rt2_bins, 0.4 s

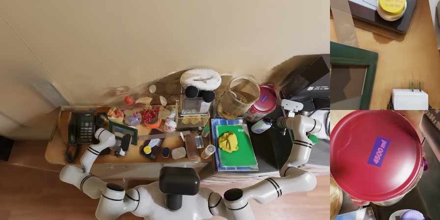R 431 -542 215, 41 -7 -91, -20 -98 -1, 42. L 266 331 20, 0 -3 -100, -99 11 0, 52. Camera 23 34 1190, 42 2 -91, 5 -100 0

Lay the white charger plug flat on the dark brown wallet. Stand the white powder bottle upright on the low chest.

0 128 128 128 128 128 128 133 131 141 164 128 128 129 86
